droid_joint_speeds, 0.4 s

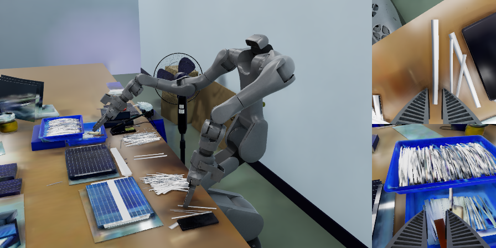R joints -46 -28 -6 -72 39 -62 -17, 520 -424 80, 70 -15 -70, -20 -98 1, 35. L joints -38 69 154 -94 95 -37 14, 258 417 18, 27 -15 -95, 48 88 0, 23. Base. Camera 693 1598 820, -32 -88 -34, -94 34 0

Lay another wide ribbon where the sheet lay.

[0.00, 0.00, 0.00, 0.00, 0.00, 0.00, 0.00, 0.70, -0.02, 0.04, 0.03, -0.03, 0.03, 0.02, 0.00, 0.84, 0.000, 0.000, 0.000]
